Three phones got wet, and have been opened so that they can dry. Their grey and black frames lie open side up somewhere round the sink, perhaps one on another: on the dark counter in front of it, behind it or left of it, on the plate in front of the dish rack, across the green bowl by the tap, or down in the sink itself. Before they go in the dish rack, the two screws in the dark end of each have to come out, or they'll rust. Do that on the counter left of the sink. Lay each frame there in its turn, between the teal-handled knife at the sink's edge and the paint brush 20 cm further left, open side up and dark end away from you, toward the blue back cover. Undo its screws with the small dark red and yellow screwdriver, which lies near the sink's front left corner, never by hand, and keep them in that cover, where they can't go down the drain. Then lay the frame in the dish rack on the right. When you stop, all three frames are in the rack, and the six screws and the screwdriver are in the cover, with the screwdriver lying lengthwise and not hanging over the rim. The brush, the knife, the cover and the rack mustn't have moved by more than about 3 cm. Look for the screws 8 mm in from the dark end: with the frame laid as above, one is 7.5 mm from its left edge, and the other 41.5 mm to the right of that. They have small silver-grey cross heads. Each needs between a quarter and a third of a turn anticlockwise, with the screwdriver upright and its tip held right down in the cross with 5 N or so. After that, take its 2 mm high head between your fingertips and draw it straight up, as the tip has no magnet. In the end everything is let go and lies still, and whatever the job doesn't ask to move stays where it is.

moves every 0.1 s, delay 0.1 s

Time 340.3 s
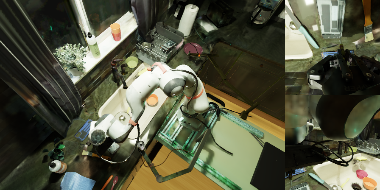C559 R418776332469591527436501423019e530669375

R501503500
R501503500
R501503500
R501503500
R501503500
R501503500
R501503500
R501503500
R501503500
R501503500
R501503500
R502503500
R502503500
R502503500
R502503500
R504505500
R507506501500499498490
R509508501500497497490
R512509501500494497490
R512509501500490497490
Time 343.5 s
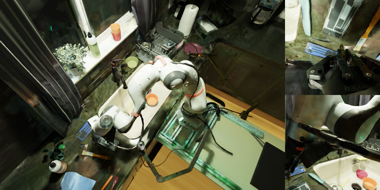C559 R416776331458591502496500400019e533666385

R516509504501473496490
R514509504501473496490
R513509504500473496490
R512509504500473496490
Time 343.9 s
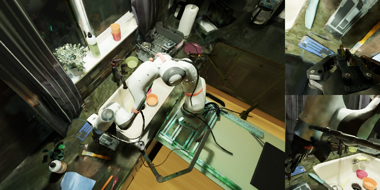C559 R417776332458590491522501402019e532666391

R512509503500473496490
R511509503501473496490
R511509503501473496490
R510509503501473496490
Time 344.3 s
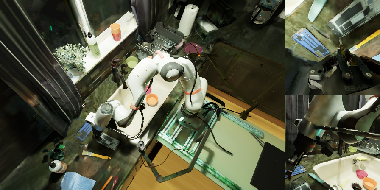C559 R417776332461590482546501411019e531668398

R510509503500473496490
R509509503500472496490
R509509503501472496490
R508509503501472495490
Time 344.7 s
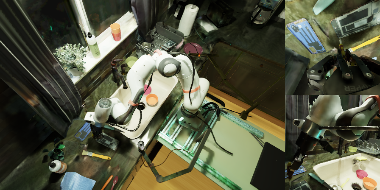C559 R418776332466590472566502425019e529672406

R507509504501472495490
R507509504501471495490
R506509504501471495490
R506509505501471495490
